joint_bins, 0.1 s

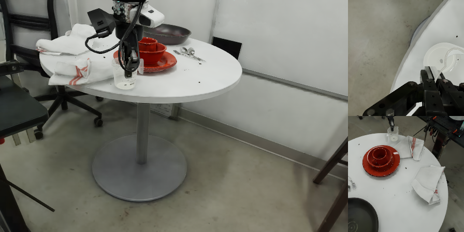R joints -35 31 4 -129 13 161 -17, 460 -255 60, 5 10 -99, 43 89 12, 4. Camera 10 -765 342, 69 49 -53, 63 -77 11

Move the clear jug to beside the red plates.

128 128 128 128 128 128 128 6
